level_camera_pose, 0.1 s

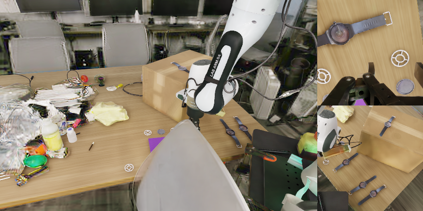R 166 596 666, 0 100 -1, 0 -1 -100, 55. Camera 700, 2 55 83, 100 -3 0
R542649416500600499500499400055

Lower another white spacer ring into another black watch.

R538657412499600500511500401055
